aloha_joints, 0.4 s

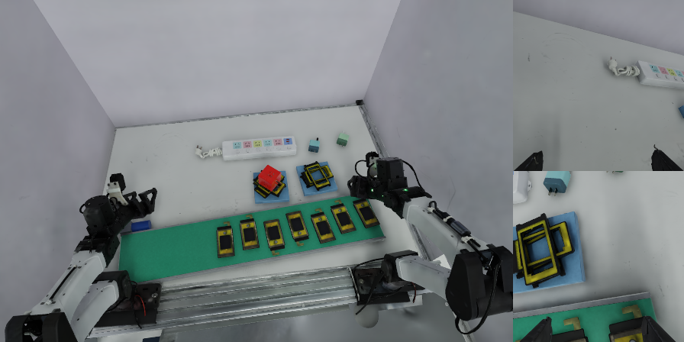R joints 7 61 32 -21 -3 13, 288 -359 125, 63 12 -77, -4 -98 -19, 68. L joints 1 46 13 8 17 -16, 289 354 153, 87 -28 -41, -13 -92 37, 83. Camera -180 -6 967, 55 -1 -84, -6 -100 -3
[0.013, 0.811, 0.235, 0.136, 0.301, -0.286, 0.88, 0.115, 1.060, 0.560, -0.374, -0.045, 0.233, 0.72]

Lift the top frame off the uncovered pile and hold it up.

[-0.117, 0.923, 0.367, 0.053, 0.425, -0.475, 0.88, 0.219, 1.329, 0.866, -0.627, 0.002, 0.182, 0.71]
